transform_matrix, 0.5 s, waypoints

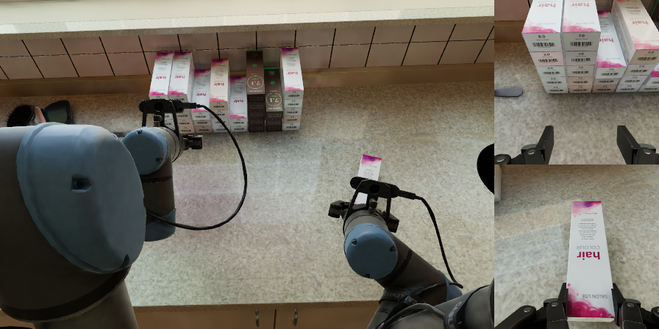R 444 -234 43, 67 -23 -71, -32 -95 1, 43. L 609 183 100, 69 -1 -73, -1 -100 0, 69. Camera -6 2 844, 59 2 -81, -1 -100 -3
right matrix: 0.674 -0.318 0.667 0.444 -0.220 -0.948 -0.230 -0.234 0.705 0.009 -0.709 0.043; gripper: 0.043
left matrix: 0.727 -0.013 0.686 0.609 -0.010 -1.000 -0.009 0.183 0.686 0.000 -0.727 0.100; gripper: 0.069

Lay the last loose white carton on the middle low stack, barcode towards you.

right matrix: 0.694 -0.176 0.698 0.488 -0.127 -0.984 -0.122 -0.110 0.708 -0.004 -0.706 0.078; gripper: 0.004
left matrix: 0.764 -0.052 0.643 0.571 -0.035 -0.999 -0.038 0.268 0.645 0.007 -0.765 0.131; gripper: 0.070
